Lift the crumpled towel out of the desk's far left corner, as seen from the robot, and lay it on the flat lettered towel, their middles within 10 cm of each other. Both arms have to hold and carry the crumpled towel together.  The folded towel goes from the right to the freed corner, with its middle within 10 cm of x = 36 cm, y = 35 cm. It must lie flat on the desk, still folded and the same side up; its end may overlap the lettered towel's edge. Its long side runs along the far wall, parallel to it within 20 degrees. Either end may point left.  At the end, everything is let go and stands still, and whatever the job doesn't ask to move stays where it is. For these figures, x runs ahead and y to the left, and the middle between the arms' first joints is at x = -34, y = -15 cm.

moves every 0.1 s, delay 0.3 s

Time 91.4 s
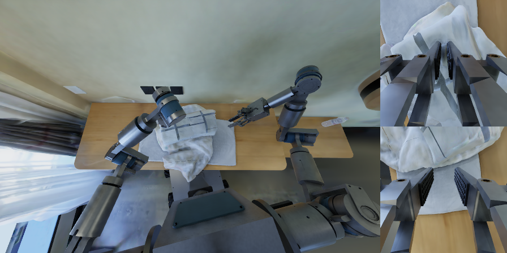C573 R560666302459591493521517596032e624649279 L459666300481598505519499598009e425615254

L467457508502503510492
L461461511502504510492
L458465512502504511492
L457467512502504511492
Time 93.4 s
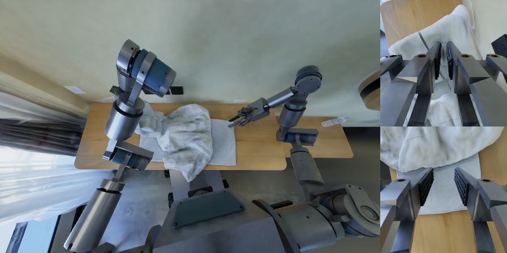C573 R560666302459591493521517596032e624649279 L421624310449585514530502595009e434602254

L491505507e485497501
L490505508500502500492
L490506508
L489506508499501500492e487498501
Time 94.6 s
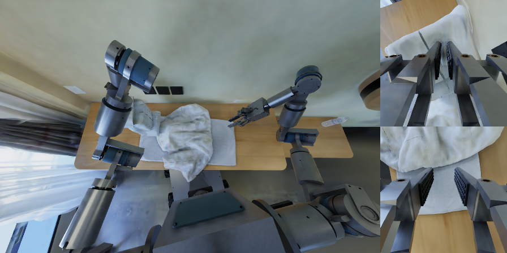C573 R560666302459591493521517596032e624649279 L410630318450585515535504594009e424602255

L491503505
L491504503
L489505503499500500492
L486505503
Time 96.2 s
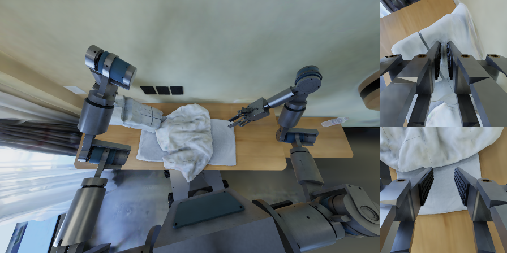C573 R560666302459591493521517596032e624649279 L391638324450586514539507592009e410605254

L489505501
L489505501
L488506501
L488508501499500499492e498507499
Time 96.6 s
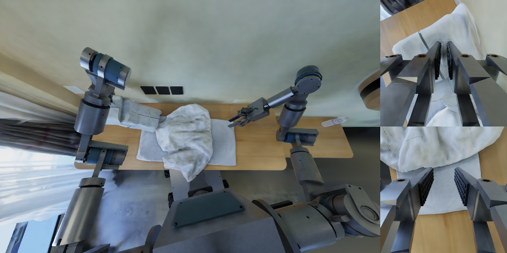C573 R560666302459591493521517596032e624649279 L386641325450586514540508591009e407606253

L488508501e499507499
L488507501
L488507501
L487507501499501500492
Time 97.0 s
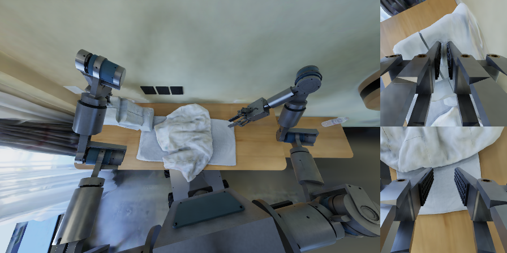C573 R560666302459591493521517596032e624649279 L381644325451586513540509591009e405608252

L490506500
L490507500
L489508500
L488508500e500506499
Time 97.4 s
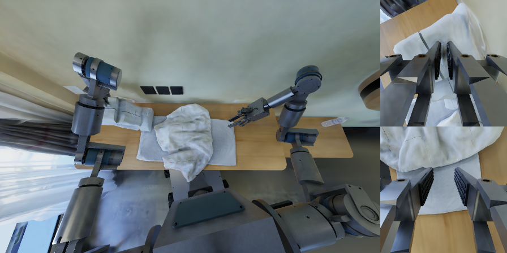C573 R560666302459591493521517596032e624649279 L376646326451586513540509591009e403610252

L488508501499500499492e501506499
L488509500
L489509500
L488509500
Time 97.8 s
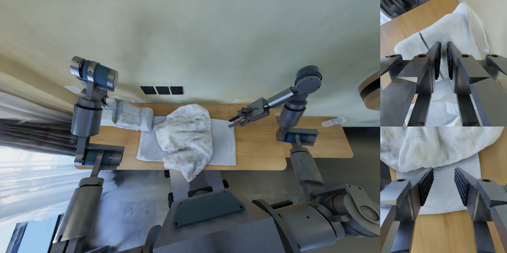C573 R560666302459591493521517596032e624649279 L371650325452587512541510591009e401612251

L490507500
L490507500
L489508501499500500492
L488509500
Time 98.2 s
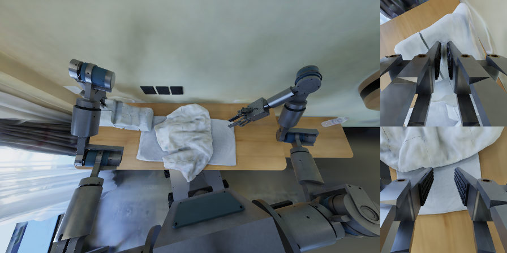C573 R560666302459591493521517596032e624649279 L367653326452587512541510591009e399614250

L489508500
L488509500499500499492
L489509500
L489508500e500505499
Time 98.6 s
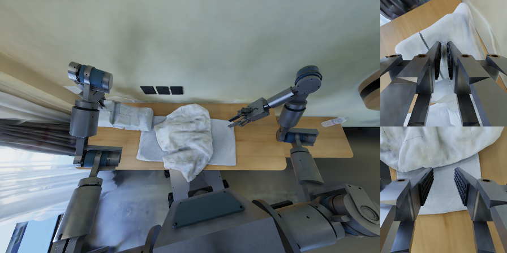C573 R560666302459591493521517596032e624649279 L362657326452587511541511591009e398615249

L490507501e501505499
L491508500
L490509500
L489510500499500499492
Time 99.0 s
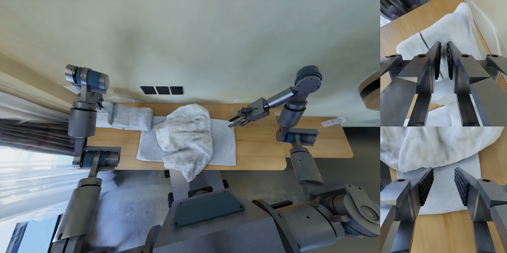C573 R560666302459591493521517596032e624649279 L357660326453588510541511591009e396616248

L489510500
L489509500
L489509500
L489510500
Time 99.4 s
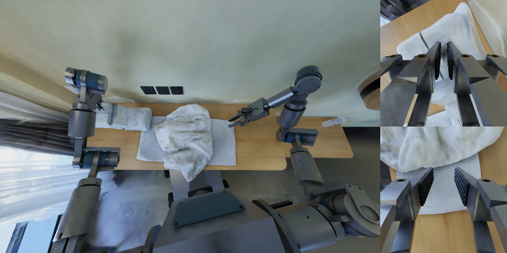C573 R560666302459591493521517596032e624649279 L354664326454588510541511591009e395618248

L491508500
L491508500500500499492
L490509500
L490510499
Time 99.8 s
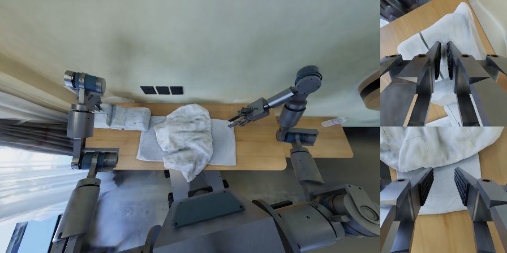C573 R560666302459591493521517596032e624649279 L349668326454588510541511591009e393619247

L490511500
L490511500500500499492
L490510500
L490510499
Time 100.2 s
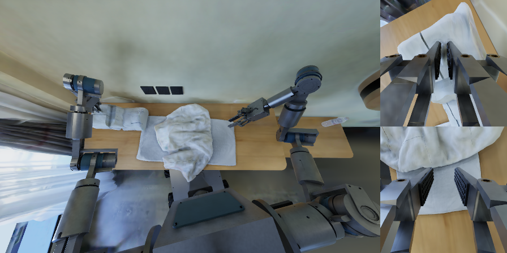C573 R560666302459591493521517596032e624649279 L345672326455589510541511591009e391620246

L492509499
L491509500499500499492
L490510500
L491509500
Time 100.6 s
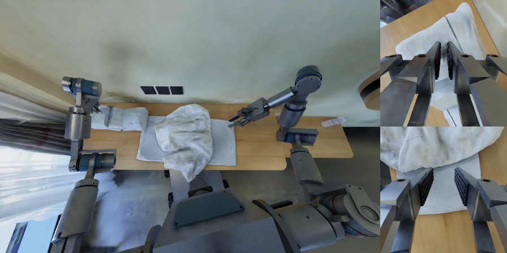C573 R560666302459591493521517596032e624649279 L341675327455589510541510591009e389620245

L491510500
L490511500500500499492
L490510500
L490510500
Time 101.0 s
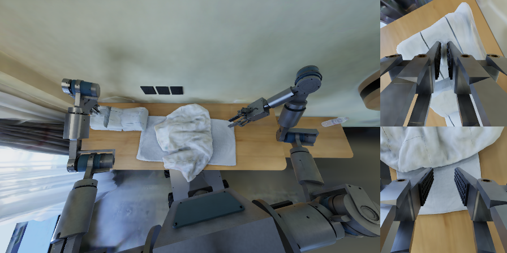C573 R560666302459591493521517596032e624649279 L337679327455589510541511591009e388620244

L494507500
L494506500500501499492
L491508500
L489510500
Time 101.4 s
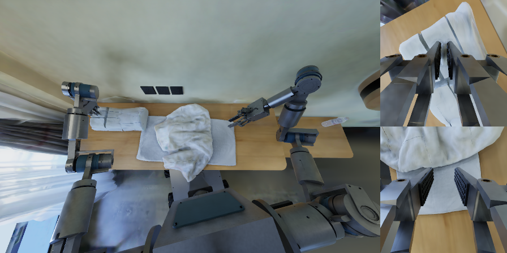C573 R560666302459591493521517596032e624649279 L333683326457590509541510591009e387620244

L489510500
L489509500500500499492
L491508500
L492506500
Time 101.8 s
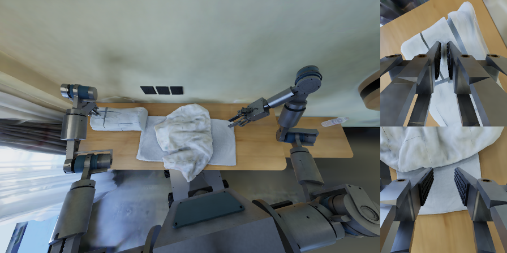C573 R560666302459591493521517596032e624649279 L330687327457590510542510590009e386619244

L491507500
L491506500
L493505500
L494505500
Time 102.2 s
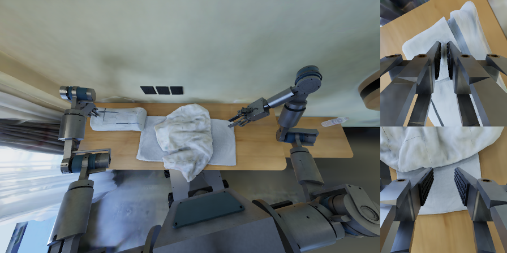C573 R560666302459591493521517596032e624649279 L326690326458590510542510590009e386617244

L494504501
L495504500500500499492e503484504
L497502501
L497501501
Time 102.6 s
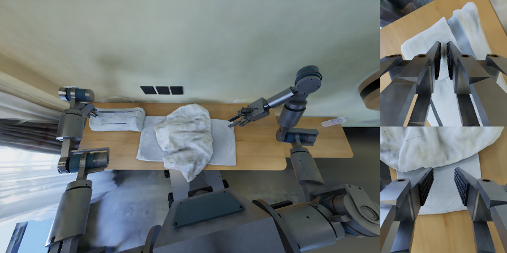C573 R560666302459591493521517596032e624649279 L322693326458590510542509590009e386614244

L497502501
L497503500
L497502500
L497502500
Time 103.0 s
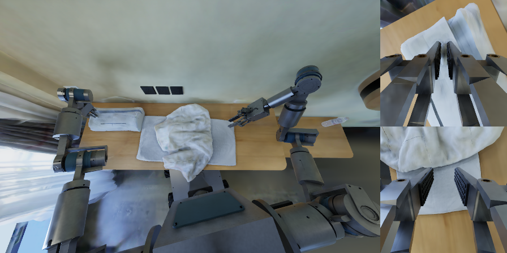C573 R560666302459591493521517596032e624649279 L320694326459591510542509591009e387610246

L497502500
L498502501
L498502501
L498502500e493497498
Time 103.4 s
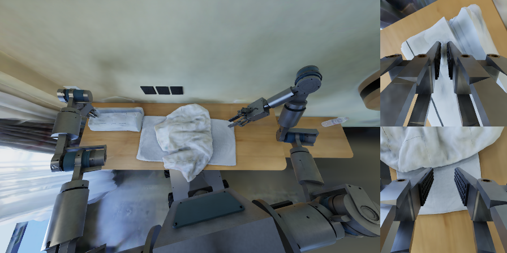C573 R560666302459591493521517596032e624649279 L319695326459591510541509591009e387607246

L498502500e493497498
L497502500e494496498
L498501500e494495499
L498501500e494495499
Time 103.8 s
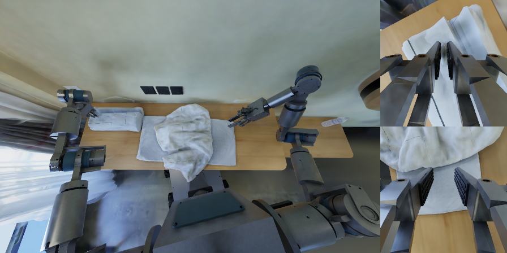C573 R560666302459591493521517596032e624649279 L319695327459591511542508590009e387606246

L498502500e494495499
L497503499
L498502500
L498501501
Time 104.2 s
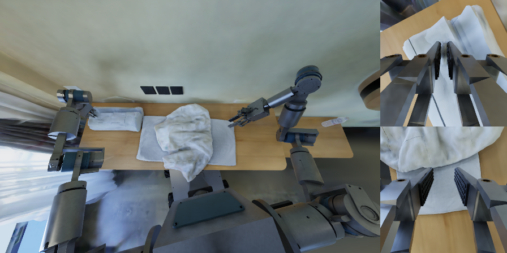C573 R560666302459591493521517596032e624649279 L318696327459590511542508590009e386605246

L498502501
L498502500
hold
hold
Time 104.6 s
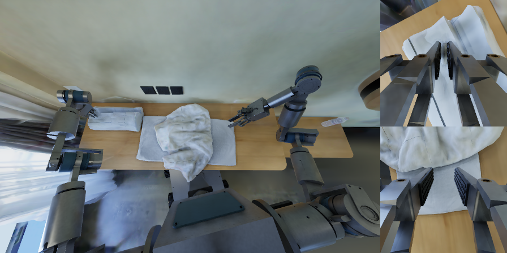C573 R560666302459591493521517596032e624649279 L317696327459590512543508590009e386604246

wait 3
L500500500500500500514
hold
L500499500500500500519
L501497500500500500510
L506489499500500500518
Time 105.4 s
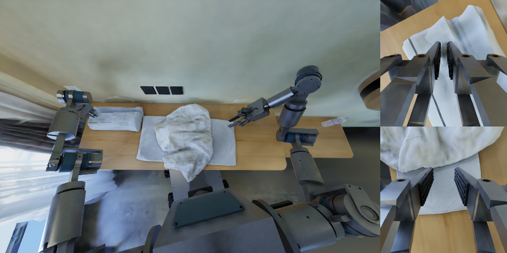C573 R560666302459591493521517596032e624649279 L317696327459590512543508590014e386605246

L510480498500501500514e467518480
L515476500501505500513e457526472
L516477498500509500506e468518477
L513487502499510499510
